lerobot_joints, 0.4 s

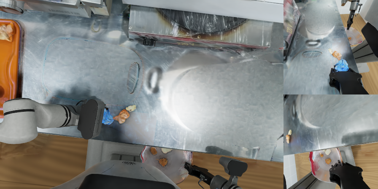R joints -51 107 -84 -113 -115 -90 157, 10 -232 -61, 9 49 -87, -15 -86 -49, 4. L joints -32 -69 133 126 105 64 -154, 178 108 37, -4 -40 -92, -100 9 0, 37. Camera 278 15 808, -2 -4 -100, 12 -99 4
{"right_j1.pos": -51.2, "right_j2.pos": 107.2, "right_j3.pos": -84.0, "right_j4.pos": -113.1, "right_j5.pos": -115.3, "right_j6.pos": -89.5, "right_j7.pos": 156.7, "right_grip.pos": 6, "left_j1.pos": -32.3, "left_j2.pos": -69.1, "left_j3.pos": 133.1, "left_j4.pos": 126.3, "left_j5.pos": 105.5, "left_j6.pos": 63.5, "left_j7.pos": -154.4, "left_grip.pos": 58}

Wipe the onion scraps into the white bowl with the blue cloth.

{"right_j1.pos": -51.2, "right_j2.pos": 107.2, "right_j3.pos": -84.0, "right_j4.pos": -113.1, "right_j5.pos": -115.3, "right_j6.pos": -89.5, "right_j7.pos": 156.7, "right_grip.pos": 0, "left_j1.pos": -39.7, "left_j2.pos": -81.5, "left_j3.pos": 136.1, "left_j4.pos": 125.7, "left_j5.pos": 114.2, "left_j6.pos": 68.9, "left_j7.pos": -166.0, "left_grip.pos": 0}
